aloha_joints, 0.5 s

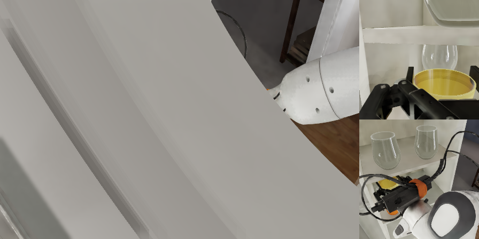R joints 33 -3 -4 -127 -137 131 -34, 654 253 187, 100 -3 7, -3 -100 0, 76. Camera 76 670 931, 39 -50 -77, -78 -62 0
[0.583, -0.044, -0.071, -2.213, -2.389, 2.284, -0.594, 0.86]

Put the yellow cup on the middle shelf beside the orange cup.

[0.533, -0.170, -0.109, -2.401, -2.396, 2.213, -0.566, 0.41]
